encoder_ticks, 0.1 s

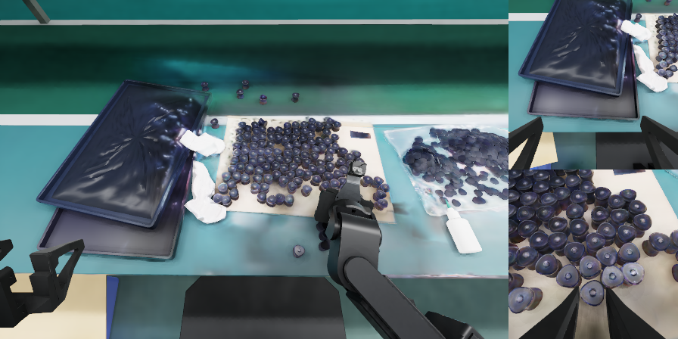R joints 9 15 37 -113 3 -53 56, 429 -165 24, 69 -16 -70, -24 -97 -1, 27. L joints -30 -2 55 146 51 -25 -85, 277 323 200, 71 0 -70, 0 -100 0, 99. Torso joints 78. Base. Camera 218 25 522, 49 1 -87, 0 -100 -1
2147,2213,2474,763,2077,1442,2682,27,1708,2027,2677,3714,2627,1761,1086,99,78,0,0,2048

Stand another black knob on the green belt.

2145,2214,2474,767,2074,1443,2682,27,1708,2027,2677,3714,2627,1761,1086,99,78,0,0,2048
